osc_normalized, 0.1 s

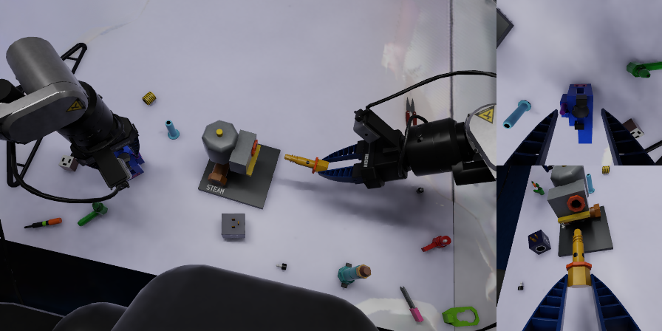R 409 -120 128, -9 78 -62, 96 -10 -26, 29. L 346 316 96, 0 -2 -100, -71 70 -1, 59. Camera 127 -17 776, 36 8 -93, 22 -98 0

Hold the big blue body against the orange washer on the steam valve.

[0.000, 0.000, 0.000, 0.000, 0.000, 0.000, 1.00, 0.000, 0.000, 0.000, 0.000, 0.000, 0.000, -0.17]
